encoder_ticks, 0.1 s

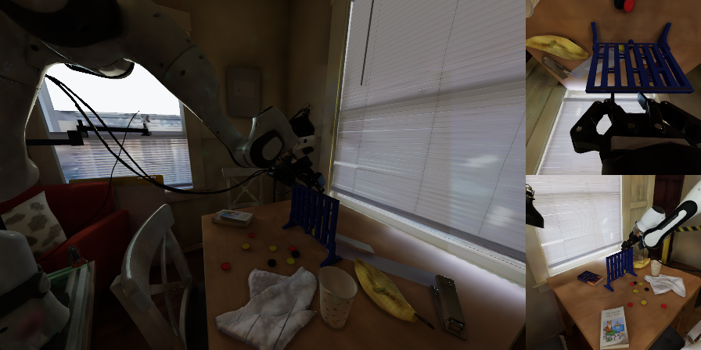R joints -20 26 0 -110 -9 177 11, 736 -259 262, 60 -23 -77, 36 93 0, 56. Camera 196 -511 453, 69 69 -24, 71 -71 0
1820,2341,2044,800,1941,4057,2169,56

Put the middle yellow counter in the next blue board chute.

1818,2256,2057,728,1936,3983,2151,56
